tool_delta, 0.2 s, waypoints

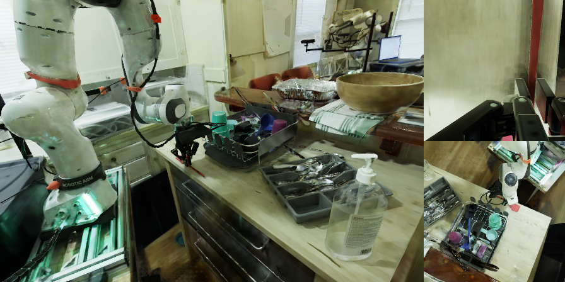R -157 473 792, -1 100 -2, -81 -2 -59, 11. Camera 490, -4 43 90, 99 10 0

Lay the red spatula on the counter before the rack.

R495484503502499499489
